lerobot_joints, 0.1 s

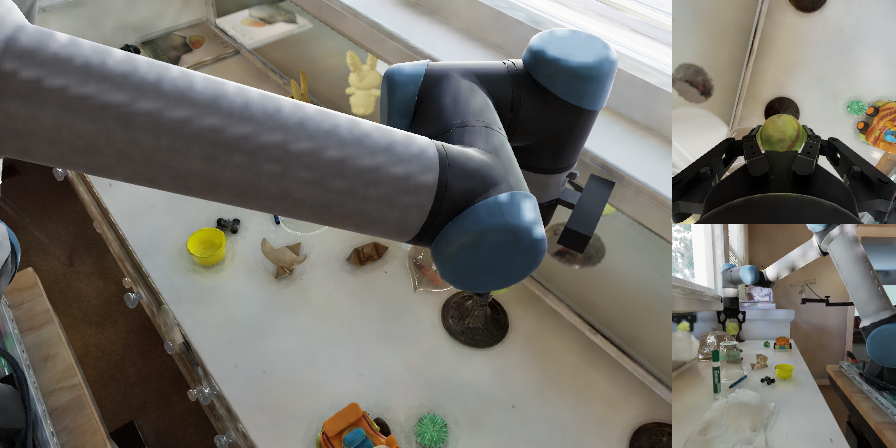R joints -214 -62 82 -110 -90 36, 626 -263 115, -1 0 -100, -94 -34 0, 60. Camera 235 -464 629, 40 55 -74, 81 -59 0
{"j1.pos": -214.1, "j2.pos": -62.1, "j3.pos": 82.3, "j4.pos": -109.9, "j5.pos": -90.2, "j6.pos": 35.9, "grip.pos": 71}

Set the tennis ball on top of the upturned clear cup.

{"j1.pos": -214.1, "j2.pos": -62.7, "j3.pos": 81.3, "j4.pos": -108.4, "j5.pos": -90.2, "j6.pos": 35.9, "grip.pos": 24}
